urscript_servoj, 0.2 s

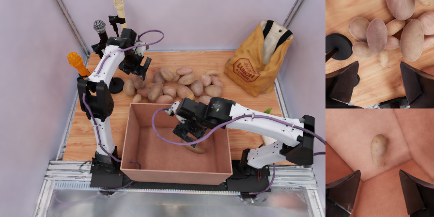R joints 70 77 73 -67 4 11, 98 -63 185, 20 29 -94, 85 -52 2, 81. L joints -12 115 110 -65 6 13, 422 207 160, 31 -17 -94, -44 -90 2, 84. Camera -200 15 947, 48 6 -88, 3 -100 -5
servoj([1.2185, 1.3476, 1.2791, -1.1615, 0.0711, 0.1895]) # right
rq_move(29) # right
servoj([-0.2162, 2.0124, 1.9214, -1.1419, 0.1019, 0.2277]) # left
rq_move(19) # left

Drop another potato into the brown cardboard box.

servoj([-0.2171, 2.0082, 1.7121, -0.8682, 0.1016, 0.2699]) # left
rq_move(22) # left
